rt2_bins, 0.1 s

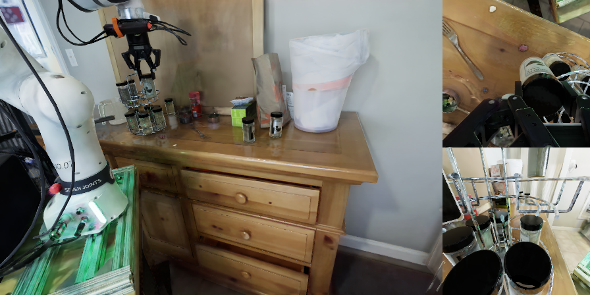R 216 313 255, -2 2 -100, -93 36 2, 45. Camera 208 -588 357, 25 85 -45, 94 -33 -10

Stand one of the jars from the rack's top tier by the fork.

0 134 123 108 128 128 128 241
